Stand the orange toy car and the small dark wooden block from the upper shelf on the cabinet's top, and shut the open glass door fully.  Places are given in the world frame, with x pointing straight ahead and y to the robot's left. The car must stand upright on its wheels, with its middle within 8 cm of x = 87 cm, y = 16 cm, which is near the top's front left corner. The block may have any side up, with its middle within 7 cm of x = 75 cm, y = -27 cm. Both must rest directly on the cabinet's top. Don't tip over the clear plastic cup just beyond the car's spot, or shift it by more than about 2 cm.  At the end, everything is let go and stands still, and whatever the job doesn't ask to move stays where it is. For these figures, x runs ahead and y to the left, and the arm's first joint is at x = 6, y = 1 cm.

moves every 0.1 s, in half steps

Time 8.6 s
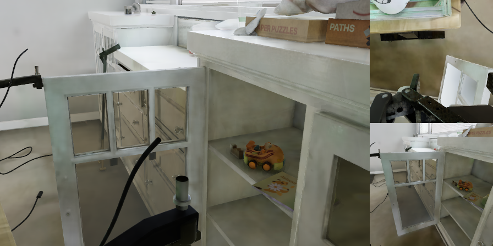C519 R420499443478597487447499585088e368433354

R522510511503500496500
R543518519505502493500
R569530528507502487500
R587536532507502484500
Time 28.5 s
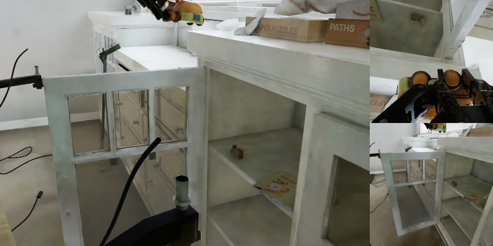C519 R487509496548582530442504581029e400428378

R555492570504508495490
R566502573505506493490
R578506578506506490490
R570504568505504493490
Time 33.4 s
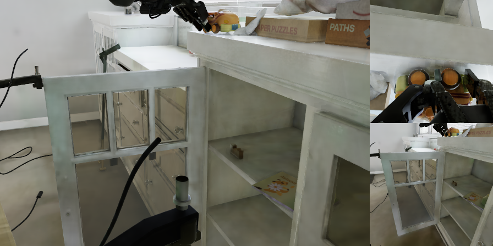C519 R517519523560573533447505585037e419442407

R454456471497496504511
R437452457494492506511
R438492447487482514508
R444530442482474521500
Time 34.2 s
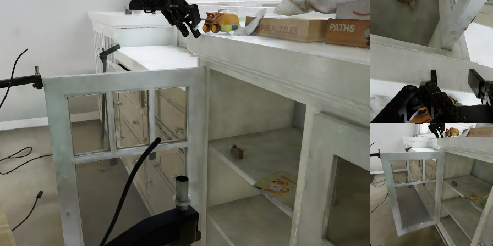C519 R506525513542584534434502575047e416437400

R483562466491472512500
R488568466492474511500
R490578466494472510500
R496558477498478505500
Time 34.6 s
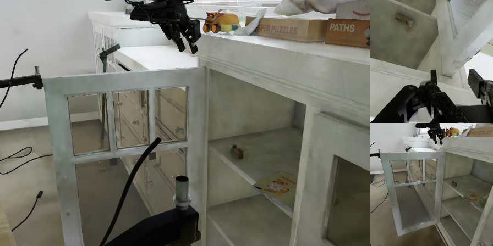C519 R504535508533588534427501568047e418437399

R506560478503480501500
R511564478505482497500
R513576474507482496500
R511560482505486497500
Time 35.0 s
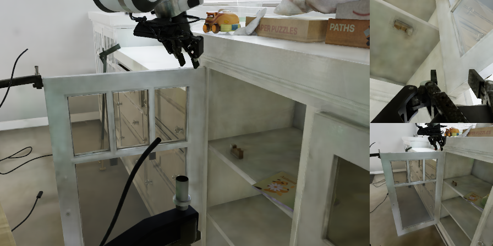C519 R505545503528588537421499562047e422439399

R514564481506486494500
R514564481508486493500
R517574477509484492500
R515556482508486493500
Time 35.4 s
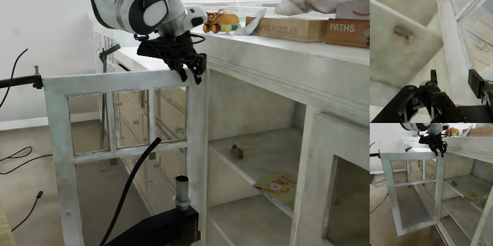C519 R507557498527587541418499557047e428442399

R517560481508486493500
R517562481509486492500
R518572479512484493500
R516556484510488494500
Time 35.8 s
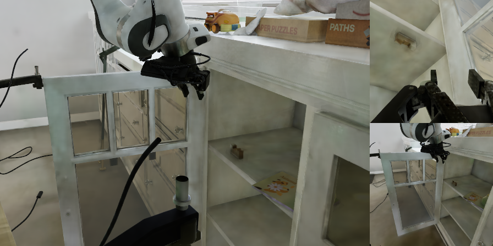C519 R508567494526585545415499552047e436446397

R518560483510488494500
R519562485509486492500
R518570483511484491500
R516554488509486492500
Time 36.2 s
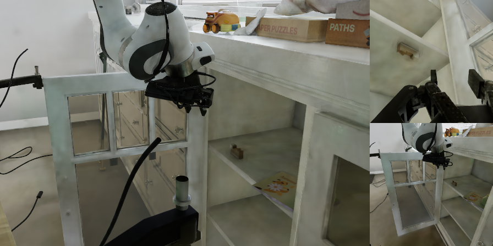C519 R510578489525584548412499548047e445452394

R521558488511486491500
R524560489511486491500
R525568488513484490500
R525550495512486493500
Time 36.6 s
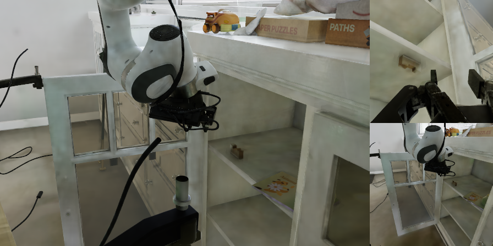C519 R511589484523583551410499543047e454460389

R539552504516486491500
R554552511517484490500
R567560513519482489500
R558544513517486490500
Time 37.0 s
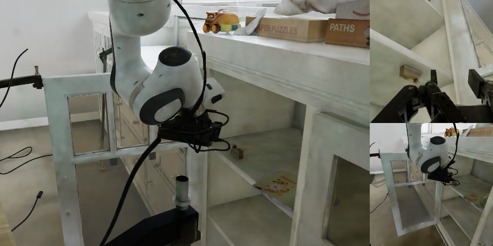C519 R515598482521580556407499536047e462471383

R573538523520486491500
R585530537522486490500
R600526547524484489500
R586518539517488490500
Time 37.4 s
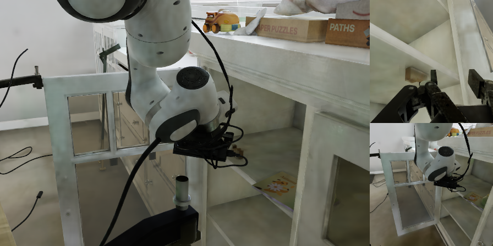C519 R523604484519575563405499530047e469485376

R586510539517490490500
R579502538516492491500
R576494542514492492500
R573492537512492493500
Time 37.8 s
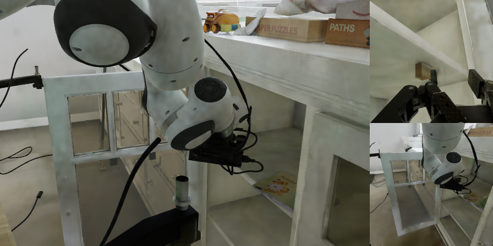C519 R531606488518572568404499526047e472496372

R567492529512494493500
R553492521509496492500
R547492515508496493500
R542492513506496494500
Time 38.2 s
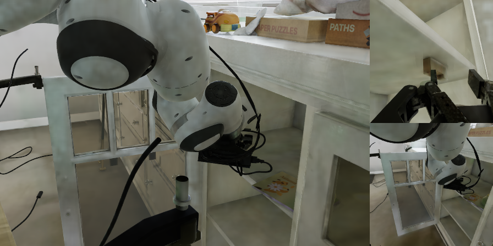C519 R535607491517569570403499525047e473502371

R542488513506496494500
R542486513506496494500
R543488510506498494500
R542488509506498494500
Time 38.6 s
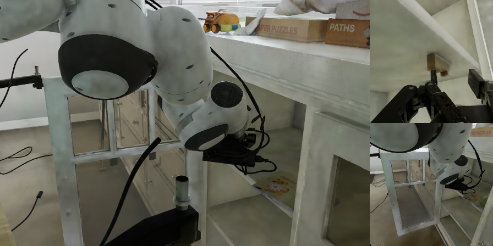C519 R538606493517568571403499524047e473506371

R537490504505498493500
R531490503503498494500
R527490499503498494500
R524490498
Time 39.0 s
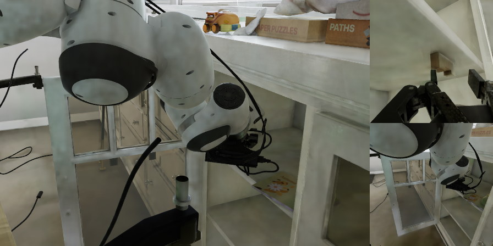C519 R539607494517567572403499524047e473507371

R522488499
R522488499
R520490498
R512494498
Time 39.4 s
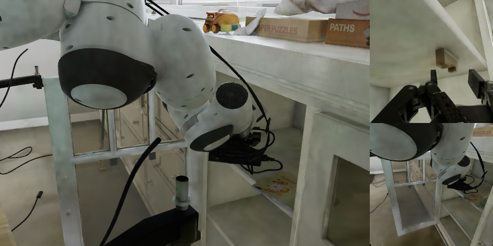C519 R541605494518566573403501523047e473508371

R506498499
hold
hold
R497500502
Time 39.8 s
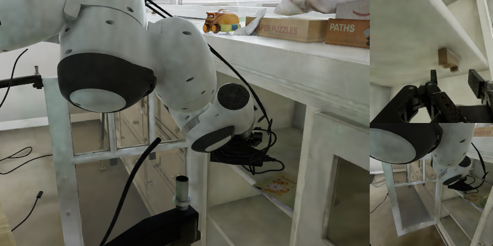C519 R542605494518566573403501523047e473509370

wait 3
R500510509
R504520519
R507530528
R509536536
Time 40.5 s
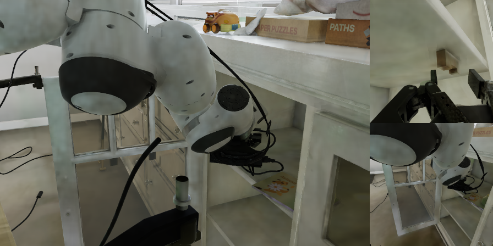C519 R542607495517566573403501522047e473511372

R513542539
R515544540
R518542536
R519538533
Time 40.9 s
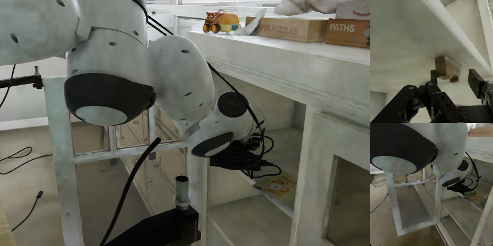C519 R542612500517566573402501522047e472517377

R517530527
R515524523
R513514518
R511508512
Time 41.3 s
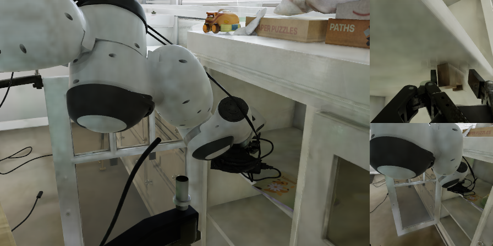C519 R543615503517566573402501522047e472520380

R509504509500500500460
R507502505500500500460
R506500506500500500460e498496513
R503500505500502500465e500494512
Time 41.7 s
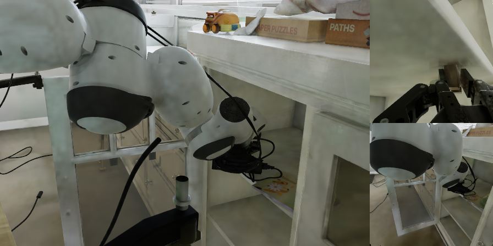C519 R544616503517566573402501522022e472521380

R501500506500502500474
R501500506500502500483
R503500501500502500484
R503500498500502500484
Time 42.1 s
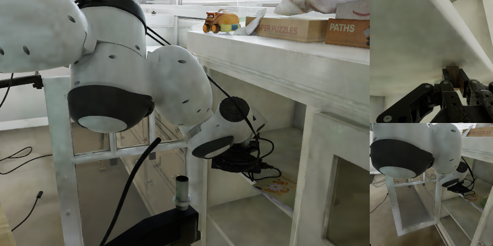C519 R544616504517566573403501522016e471521382

R504502495497500499484
R502502495
R500502496
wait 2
R500492496
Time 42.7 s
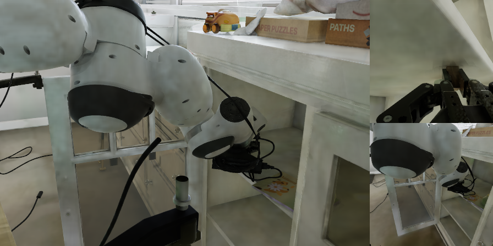C519 R545616504517566573403501522016e471521382

R500484496
R498474492
R495464491
R490460487
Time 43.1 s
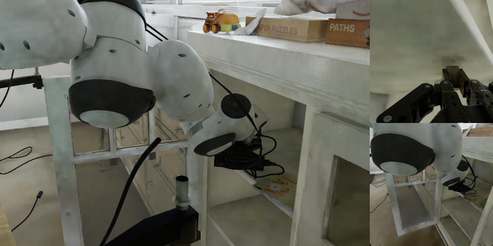C519 R546613504518566573402503522016e472519382

R486458483
R484468484
R483478482
R482488485
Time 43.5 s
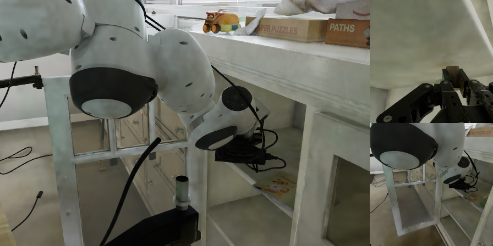C519 R546610503518567572402504521016e472515381

R483492486503502505490
R484494488503502505490
R485492490503502505490
R487492493
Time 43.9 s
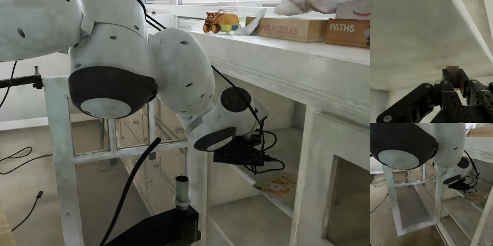C519 R545610502518567572403502522016e472515380

R491490496
R496490500
R497492504
R500494504
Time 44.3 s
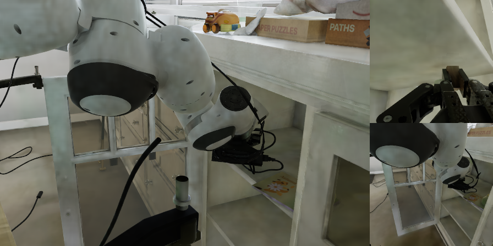C519 R544609501517567572403501523016e473513378

R500498504
hold
hold
hold
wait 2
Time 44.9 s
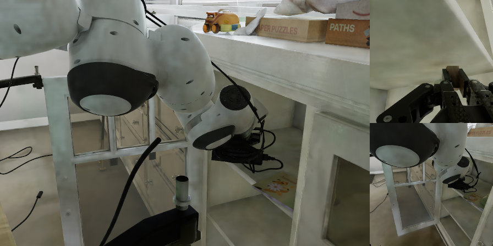C519 R544609502517567573403501522016e473513378

hold
hold
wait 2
R481496487500498500490
R461490471500494500490
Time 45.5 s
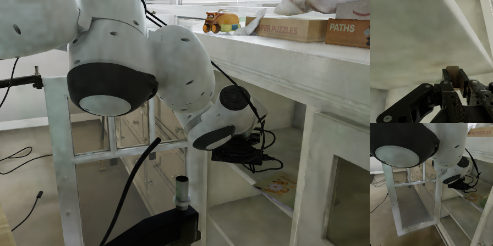C519 R543609501517566573402501522016e473513377

R440482454501492502490
R426474438500488500490
R416468428500486500490
R434470443497488499490
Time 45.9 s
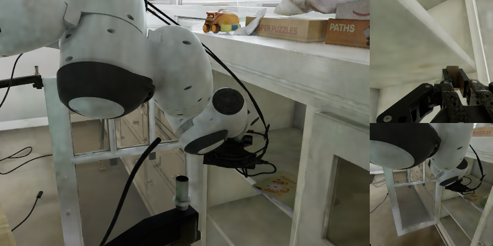C519 R535607495513565575402499518016e473511368

R431468442496486497490
R428464442496486497490
R421460437496484497490
R434468443496488497490
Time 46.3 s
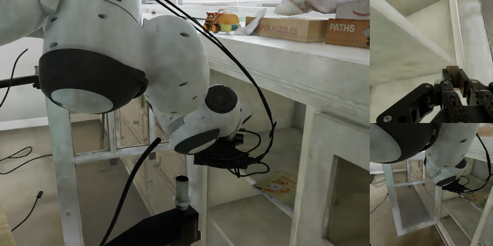C519 R526603488509564576401498513016e472505359

R429448427495486496490
R423428417495484496490
R428396409495482496490
R437374405494482497490
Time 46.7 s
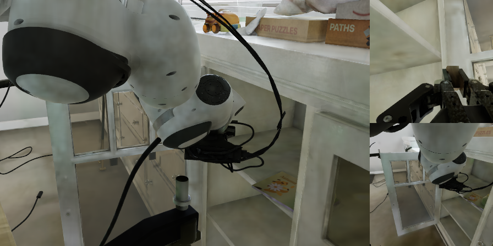C519 R519592480506562578400499508016e469498346

R457362407492484498490
R472358417490486499490
R484360426490488499490
R492362436490490499490
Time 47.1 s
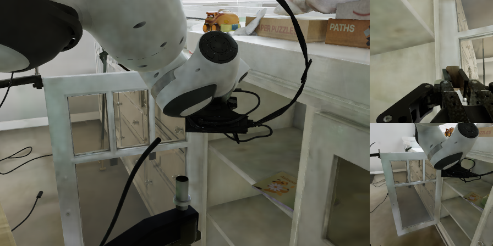C519 R517571471503562579400500503016e461488332

R495364443491492500490
R498364448492494502490
R501364449490494503490
R503366448491496505490
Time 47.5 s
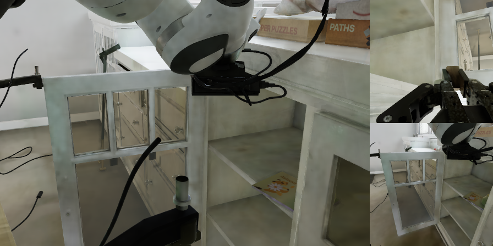C519 R519546463501562579400501500016e451479323

R506366449493496504490
R511364450493496504490
R529370445493500504490
R544374439493504504490
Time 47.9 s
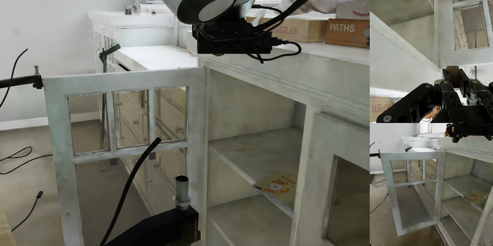C519 R521525455500562578400501499016e443474317

R559404437493508504490
R567432439493510504490
R569452443493512504490
R552470462496508505490
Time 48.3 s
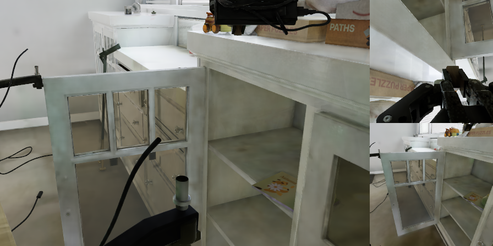C519 R531514445504563578400501505016e439471316

R555480462496510505490
R562486459496512505490e498466524
R573492450494514506490e499464526
R562498456493512504490
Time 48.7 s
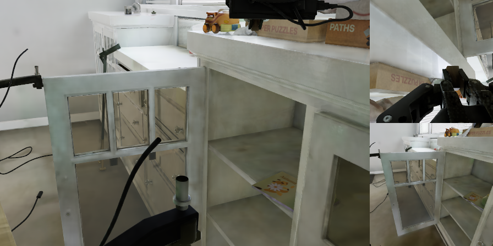C519 R539511439509562578401500511016e439471316

R566500454492512502490
R570500454492514502490
R580502446492516502490
R566500458493512504490
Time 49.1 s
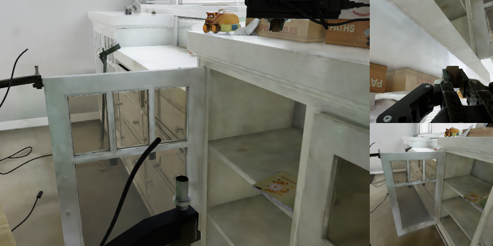C519 R548511431515563576402501519016e439470316

R570500461493512504490
R575498462493514504490
R584498457493516504490
R568496466493514504490
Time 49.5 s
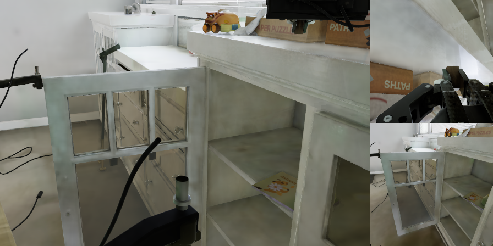C519 R557512424519564575403500525016e440470317

R566500470495512503490
R559504474495510503490
R558508477493510504490
R549508482495508503490
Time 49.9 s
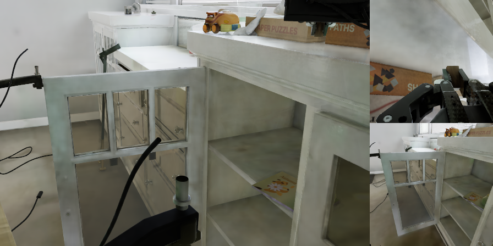C519 R565513418524564573405500531016e443471319

R537512493495506503490
R528516500495502503490
R522518506
R520518507
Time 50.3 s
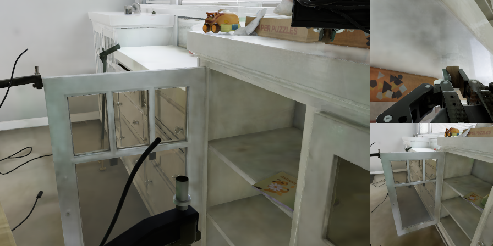C519 R568515418524565572405500533016e444471320

R518512508
R517512506
R515514506
R514516504
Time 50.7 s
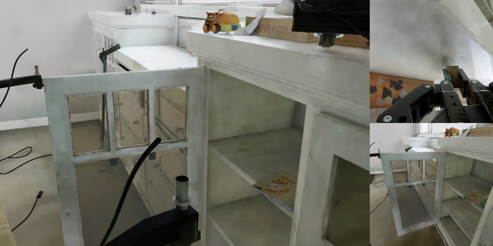C519 R568518418524566572405499533016e445472321

R514512504
R515508506
R513504507
R514502508
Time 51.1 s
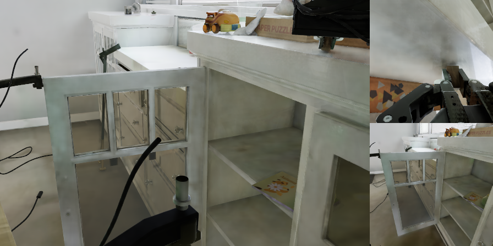C519 R568519417524566571406498533016e445472321

R514500508498500497534
R513500507498500497534
R513500507499500498534
R510500501499500498525
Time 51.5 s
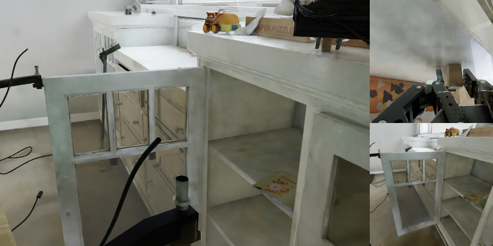C519 R569519418524566571406499533033e446472322

R506498499497500499517
R503498496497500499508
R498498497
R496500497
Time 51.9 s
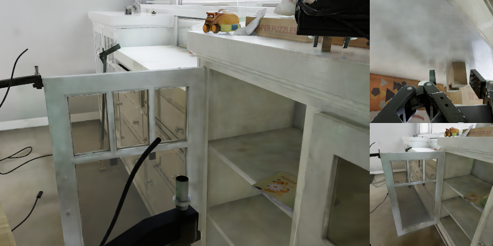C519 R571519418525566571406500533050e447471323

R495502498
R496504500
R496504500
R496504500
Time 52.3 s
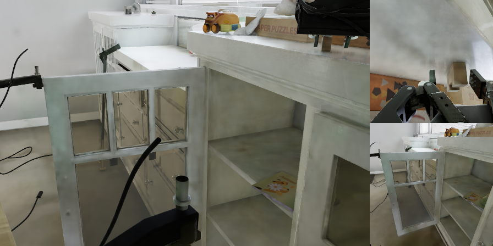C519 R571519418525566570406501533050e446470323

R495502503
R495502503
R495502503
R495500503
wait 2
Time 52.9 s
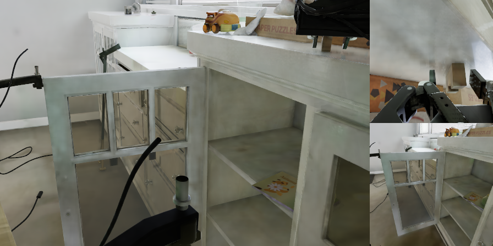C519 R570519418525567570406500533050e446470323

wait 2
R493480483
R489462467
R472440458498500501500
R457424456493500504500
R444446490485502506500
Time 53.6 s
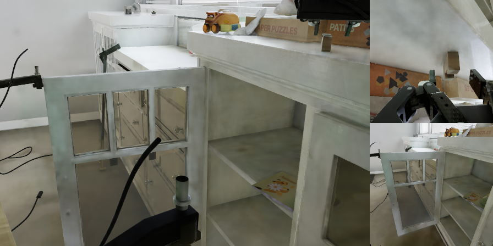C519 R569513414525566571405500533050e443469321

R435474527478502510500
R430500560472504511500
R447510553475504509500
R453512552473506508500
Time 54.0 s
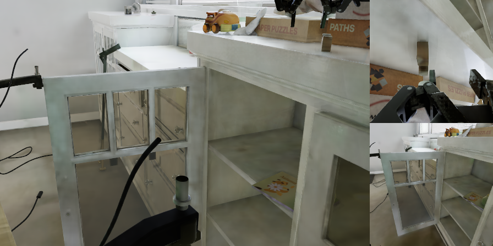C519 R558510422520573565405499531050e439460325

R458512551473508508500
R454512558471508509500
R465510547476508507500
R463512548473508506500
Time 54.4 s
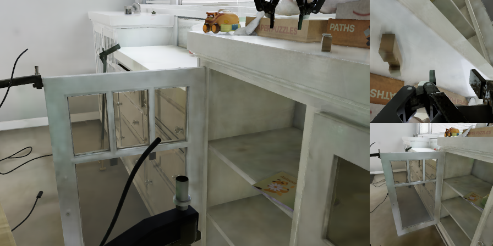C519 R551511431517580558405497532050e438454332

R463514548471508505500e483442576
R458516556469508506500e484442587
R470512544473508506500
R467510548473508506500
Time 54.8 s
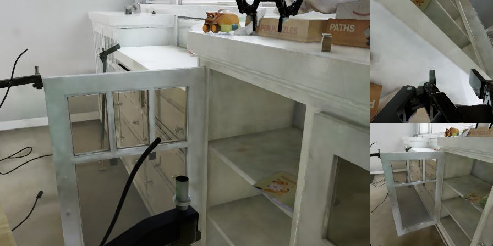C519 R544514440515586548406497533050e437448341

R464510550472510507500
R460510559470510508500
R470504549475508505500
R469500552477508504500
